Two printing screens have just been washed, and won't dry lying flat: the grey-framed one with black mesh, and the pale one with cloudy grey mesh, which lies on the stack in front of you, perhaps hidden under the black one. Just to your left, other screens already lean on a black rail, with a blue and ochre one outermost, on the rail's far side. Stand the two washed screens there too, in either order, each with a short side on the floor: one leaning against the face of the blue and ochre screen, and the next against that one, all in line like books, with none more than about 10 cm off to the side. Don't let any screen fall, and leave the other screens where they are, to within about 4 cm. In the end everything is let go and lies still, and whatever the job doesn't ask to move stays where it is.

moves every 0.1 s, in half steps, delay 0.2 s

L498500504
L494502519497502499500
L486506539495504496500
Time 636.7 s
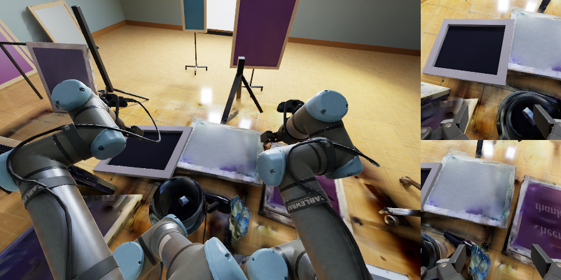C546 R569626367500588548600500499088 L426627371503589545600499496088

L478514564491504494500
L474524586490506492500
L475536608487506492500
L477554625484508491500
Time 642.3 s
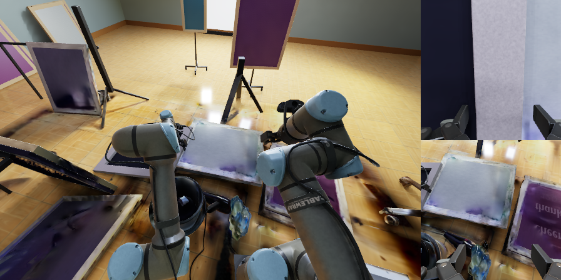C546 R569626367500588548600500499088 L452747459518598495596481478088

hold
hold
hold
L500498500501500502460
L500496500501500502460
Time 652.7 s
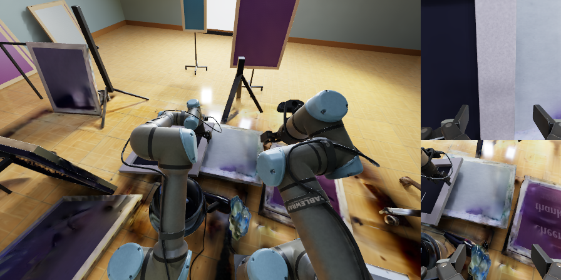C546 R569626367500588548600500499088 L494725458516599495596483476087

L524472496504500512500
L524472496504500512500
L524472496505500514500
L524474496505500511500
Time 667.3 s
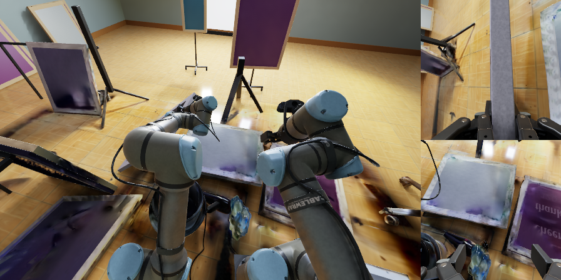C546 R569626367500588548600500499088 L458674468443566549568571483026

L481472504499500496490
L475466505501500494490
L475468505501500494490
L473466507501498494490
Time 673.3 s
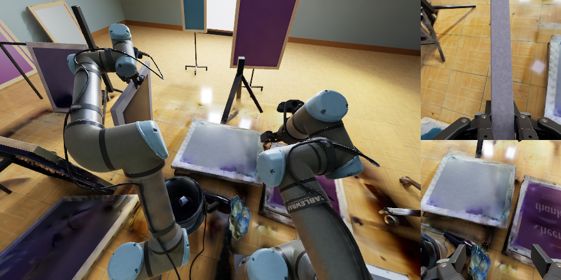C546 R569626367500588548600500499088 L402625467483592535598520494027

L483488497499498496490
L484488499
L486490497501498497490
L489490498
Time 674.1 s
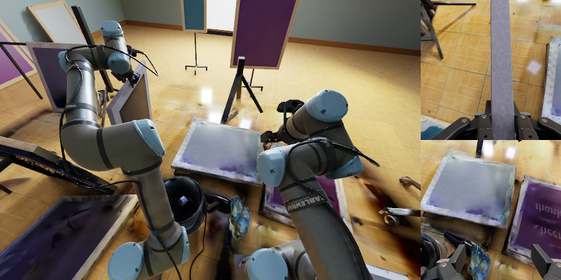C546 R569626367500588548600500499088 L398623467486593534599516496026

L492490498
L492490498502498499490
L492492498
L492492498
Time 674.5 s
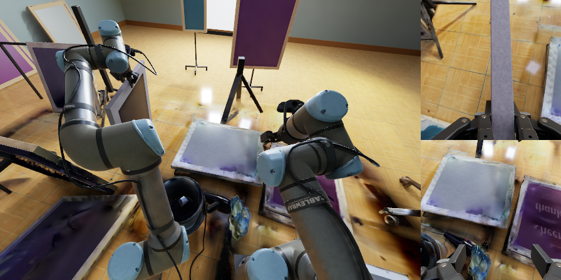C546 R569626367500588548600500499088 L397623466487593534599515496026

L492492498
L492490498502500499490
L493490500
L493490500
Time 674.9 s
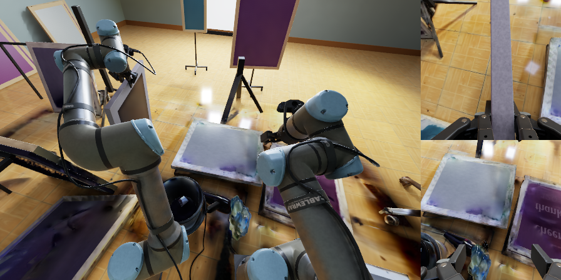C546 R569626367500588548600500499088 L396623466488593534599514497026

L492492498500498500490
L492492498
L494492499
L496492501
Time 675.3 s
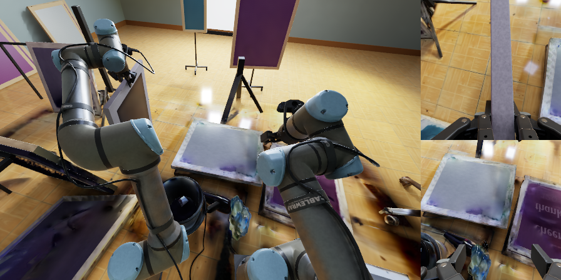C546 R569626367500588548600500499088 L395622466489593534599513498026

L497492499
L497492499
L497494499
L497494499
L499494498
L500496500
hold
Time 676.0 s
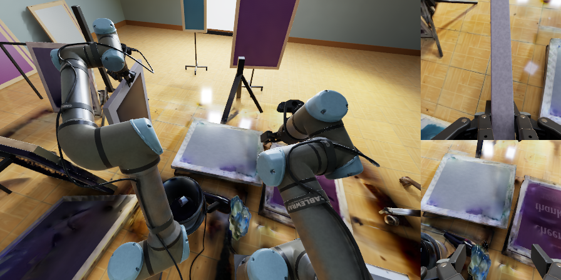C546 R569626367500588548600500499088 L394622466488593534599513498026

hold
hold
R503508508 L489500495501496497490
R507518514497502499500 L480500492501494497490
R511526519 L470500489501490494490
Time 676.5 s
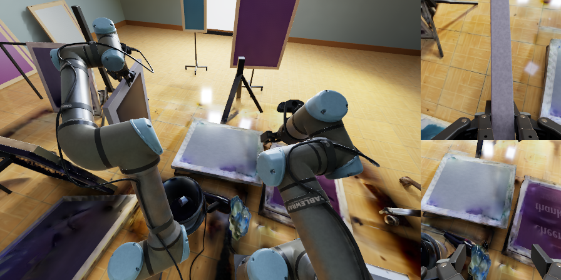C546 R569626367500588548600500499088 L394621466488593534599513498026

R511528519496502501500 L472500488501490494490
R511526519 L472500488501490494490
R509526520496500501500 L472500488499490496490
R508526519 L472500488499490496490
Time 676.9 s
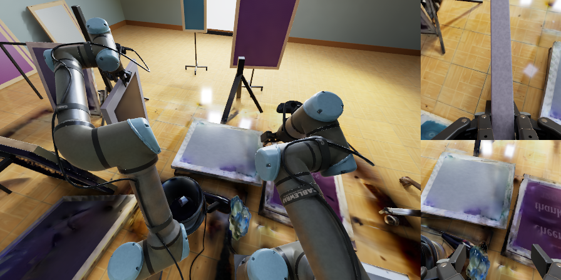C546 R571631371501589546600500498088 L388621464489593535599510504026

R508526519496502501500 L473500489501490494490
R510526518 L473504492501492494490
R511526519496502501500 L472502491502492496490
R511526519 L470498489501490497490
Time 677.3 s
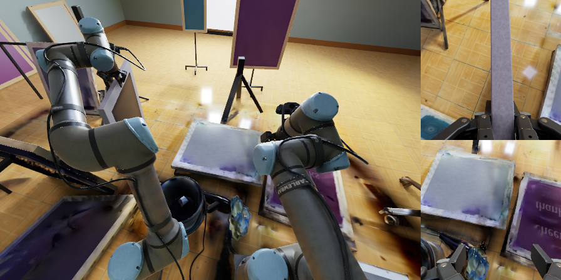C546 R573636374501590544600500497088 L383621462489593534599507511026

R511526519496502501500 L472500488501490497490
R509524520 L473498489499490496490
R509526520496502501500 L472504491501490494490
R509526520 L472500491501490494490
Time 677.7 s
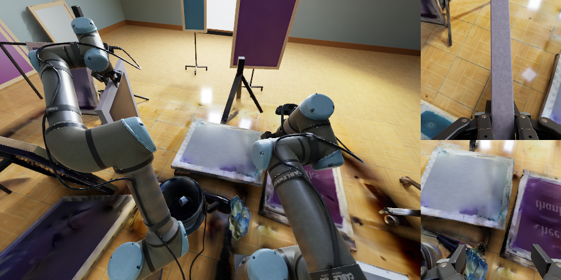C546 R575640378501591542600501496088 L378620460489593534599506516026

R510526518496502501500 L472504491501490494490
R510524518 L472500491499492496490
R510526518496502501500 L472504491499490496490
R511524519 L470504492499490496490
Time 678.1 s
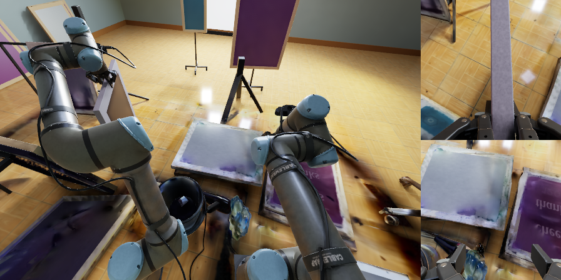C546 R577644381501592540600501495088 L373620458490593534597503522026

R511526519496502501500 L472506491501490494490
R509524520 L472506491501492494490
R509526520496502501500 L472506491501490494490
R509524520 L472502491501490497490
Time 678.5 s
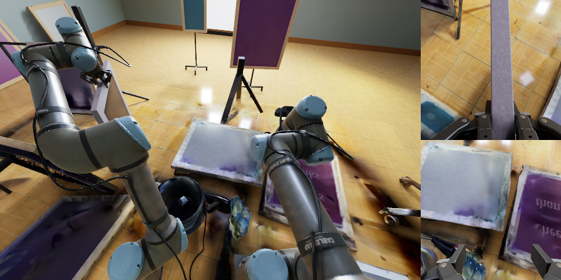C546 R579649385502592538600501494088 L367620456490594534596500528026

R511526519496500501500 L473502489499490496490
R511522519 L472504491499492496490
R511524519496502501500 L470504489501490494490
R509522520 L473506489502490496490
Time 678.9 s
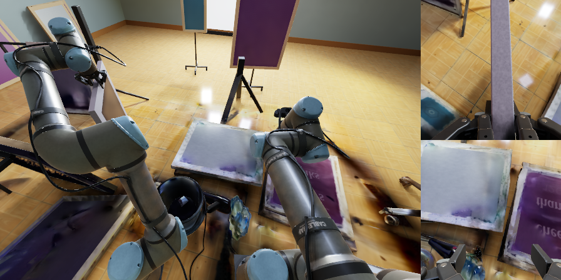C546 R580654388501593536600501494088 L362619454490594534594498534026

R509524520496502501500 L473506489502490496490
R511524519 L473500489501490497490
R511524519496502501500 L472500488501490494490
R509524520 L472502488501490494490
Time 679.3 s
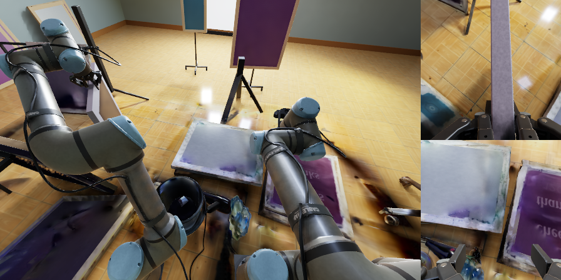C546 R582658392502594534600501492088 L357620452490593534592496539026

R509524520 L472508488501492494490
R509524520498502501500 L475508488499492496490
R510526518496502501500 L474508487499490496490
R511524519 L474508487499490496490
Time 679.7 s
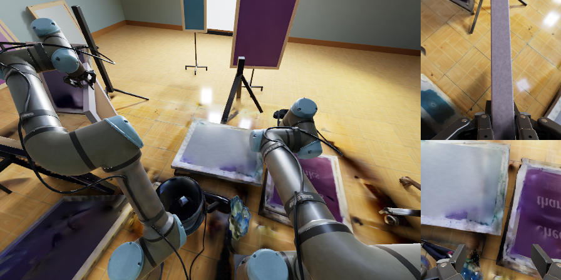C546 R584662395502594533600501491088 L352619450490593534589494544026

R512522521496500501500 L472506488502490496490
R510524522 L473506489502490496490
R509524520496502501500 L475506488502490496490
R509524520 L474500487501490497490
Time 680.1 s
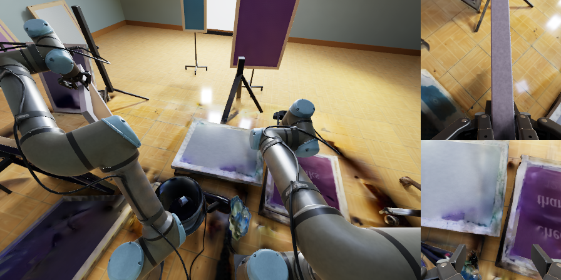C546 R586667399501595530600501491088 L347620447490593534586491550026

R511522519 L474500487501490497490
R511522519498502501500 L475502485501490497490
R511522519 L475508485502490496490
R510524522496502501500 L474508484502492496490
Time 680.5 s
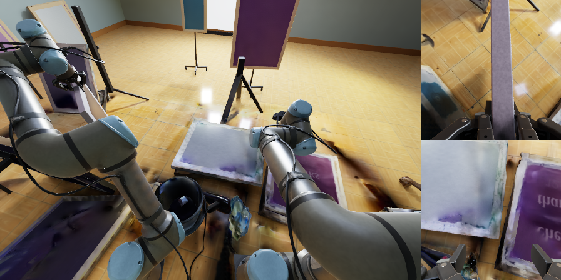C546 R588671402502596529599501489088 L342620445488593534583490555026

R510524522 L474500484502490496490
R510524522496502501500 L475500485501490497490
R511524519 L475502485501490497490
R511524519496502501500 L475506485501492497490
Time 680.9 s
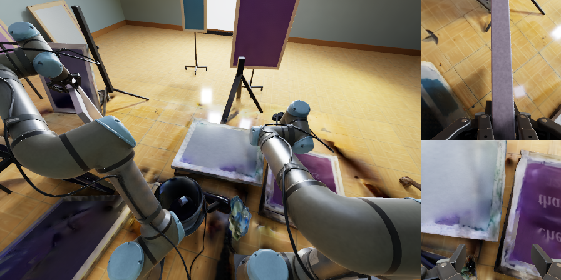C546 R589676406502596526599502488088 L338620442488593534579488560026

R511522519 L473506485502490496490
R510522522 L475506485502490496490
R509524520497500499500 L474504484503490498490
R509524520 L476502483502490499490
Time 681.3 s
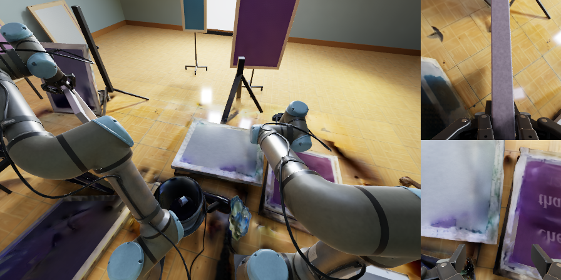C546 R591680409502597524599501487088 L333621439488593534575486565026

R511524519496502501500 L476502483502490499490
R512524521 L476502483501490497490
R512524521496502501500 L476502483502490499490
R509524520 L476502483503490498490
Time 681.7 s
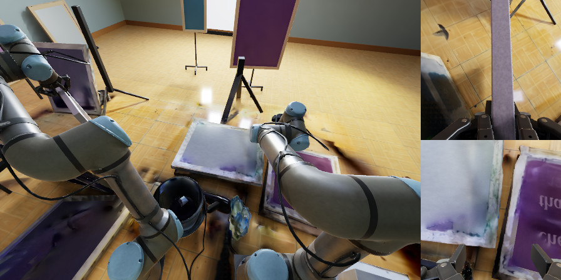C546 R593684413502597522599501487088 L328621436486593534571485569026

R511524519496502501500 L477504484503490498490
R511524519 L476502483502492496490
R512524521 L477502482502490499490
R509524520498502501500 L476504480502490499490
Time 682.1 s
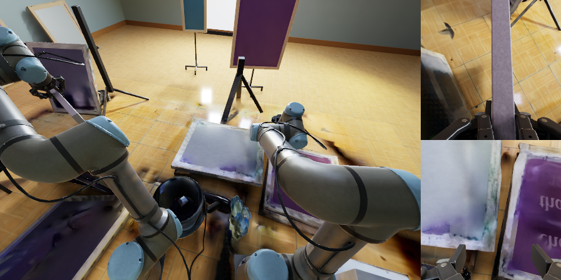C546 R595689416502598520599501486088 L323622433485593535566483573026

R509524520 L477506482502490499490
R509524520496502501500 L475502481502492499490
R512524521 L477502482503490498490
R512524521496502501500 L477502482503490498490
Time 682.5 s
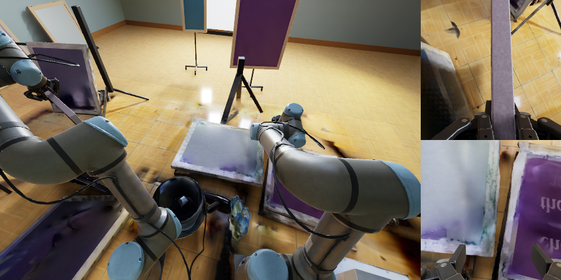C546 R597693420501598519599501485088 L319622429483592535562483576026

R511524519 L479502483502490496490
R509524520496502501500 L476502483501490497490
R509524520 L476504483502490499490
R512524521 L476510483502490499490
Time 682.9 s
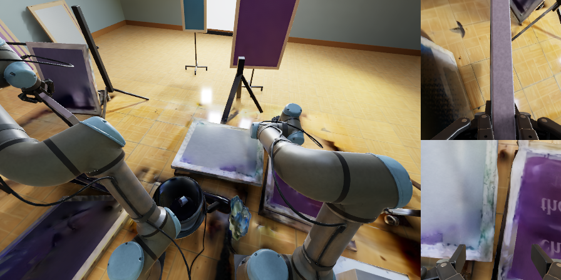C546 R598698423501599516599501484088 L315622426482592535557481580026

R511526519497502499500 L475508481502490499490
R511524519 L476502480502490499490
R511524519496502501500 L476502480502490499490
R511524519 L477504482502490496490
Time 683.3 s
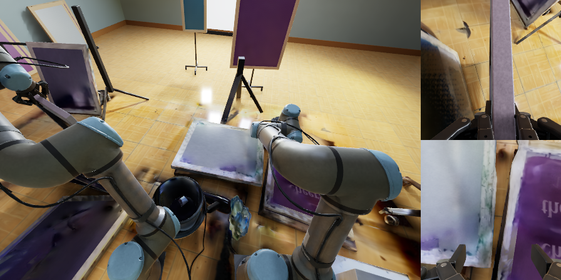C546 R600702427502599514599501483088 L310623423480592534552480583026

R511526519496502501500 L476502483503490498490
R511526519 L476504483503492498490
R512524521496502501500 L476506483502492499490
R512524521 L477502482501490497490
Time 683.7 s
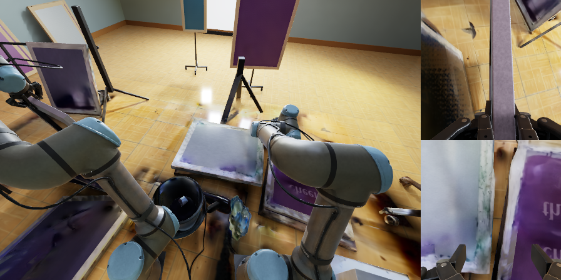C546 R602707430501599512598501482088 L306624419479592535546478586026

R509524520496502501500 L476504483501490497490
R510526518 L473506482501490497490
R511526519 L473510482502490499490
R511526519498502501500 L476508483503490498490
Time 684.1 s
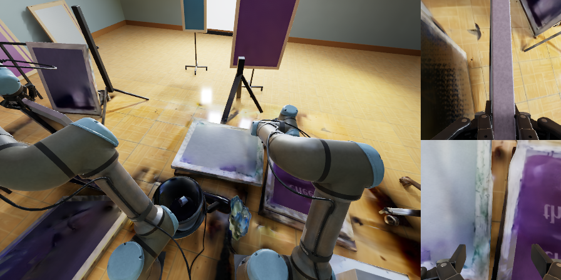C546 R604711434501599510598501481088 L301623416478592534541477588026

R510524522496502501500 L476508483503490498490
R509524520 L477502482503490498490
R511524519 L476504483502490499490
R513526518497502499500 L475506481502490499490
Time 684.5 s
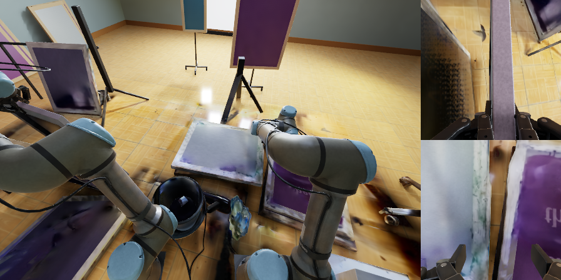C546 R605715437501600508598501480088 L297624412477591534535475590026

R512526521 L476506483501490497490
R511526519496502501500 L474506484501490497490
R511524519 L474508484501490497490
R511524519496502501500 L473508482502490499490
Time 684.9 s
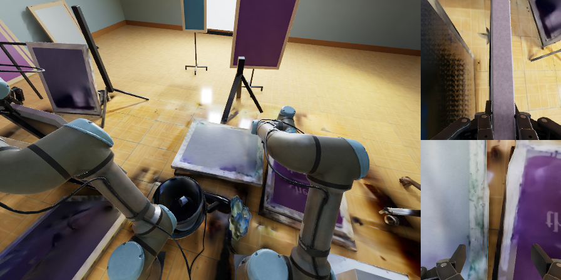C546 R607720441501600506598500479088 L293624409475591533529475592026

R511524519 L476508483503492498490
R508518511 L485510489501494497490
R507516510498502501500 L493508497
R508514511 L498508501
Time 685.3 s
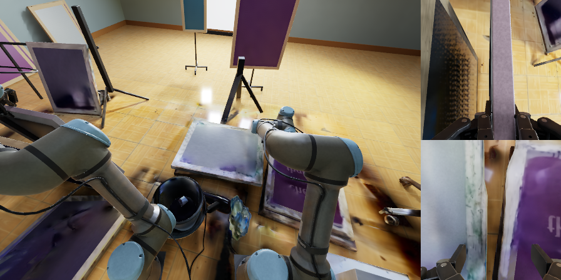C546 R609724444501600504598500478088 L288624406474591533525473593026

R507518514496502501500 L499506503
R508516511 L501506502
R506516513 L501506502
R507514510 L501506502
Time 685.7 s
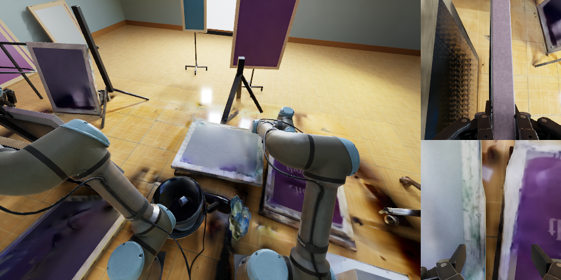C546 R610726446500600503597500478088 L288625406474591532524474594026

R507512510 L501504502
R506512508498500501500
R506510508
R505510507
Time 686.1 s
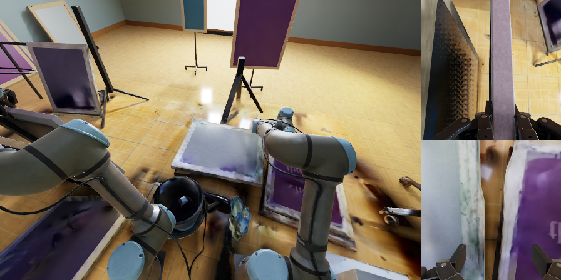C546 R611729448500600502597500477088 L288625406475591532524474594026

R503508505
R503508505497502499500
R503508505
R503508505
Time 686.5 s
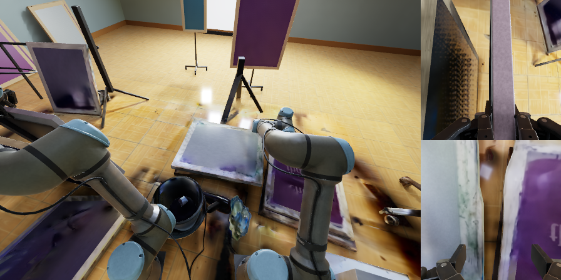C546 R612730449500600502597500477088 L288625406475591532524474594026

R503508505
R503504505
R503504505
R502504503
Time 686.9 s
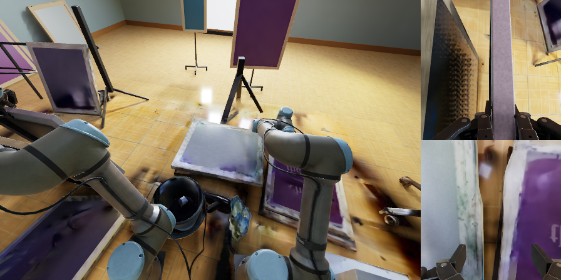C546 R612731450500600501597500477088 L288625406475591532524474594026

R502506503
R504506502
R503506505
R503506505
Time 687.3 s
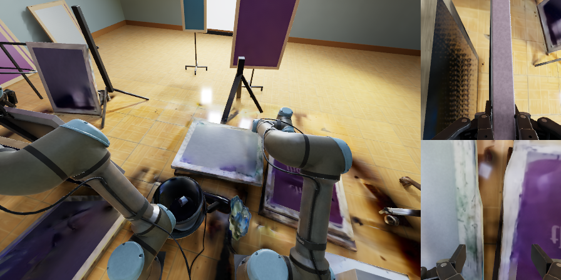C546 R612732450500600501597500477088 L288625406475591532524474594026

R503506505
R502506503
R504504502
R504504502
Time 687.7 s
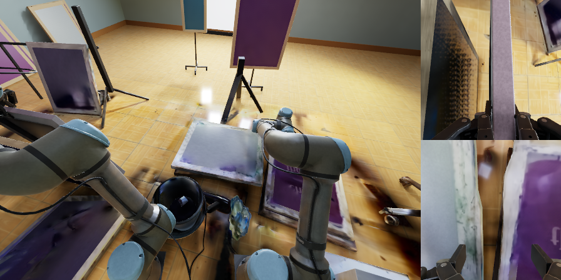C546 R613733451500600501597500476088 L288625406475591532524474594026

hold
hold
hold
hold
